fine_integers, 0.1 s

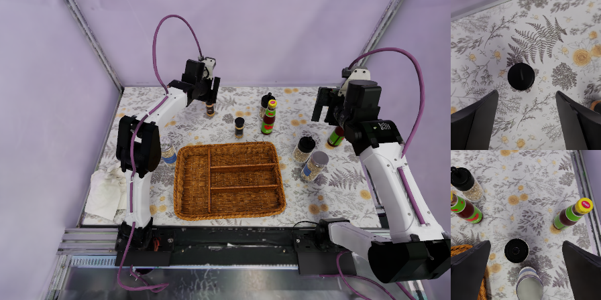R 345 -310 297, 86 -14 -50, -15 -99 2, 85. L 557 102 154, 73 -27 -63, -34 -94 1, 67. Camera -121 12 855, 50 2 -86, 1 -100 -2
34476,-30986,29671,26349,-1792,15275,8520,55687,10228,15371,26645,-4585,12695,6710

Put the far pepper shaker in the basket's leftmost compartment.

31273,-31789,30236,27001,-1330,14759,8520,56002,10575,15675,26711,-4606,12791,6574
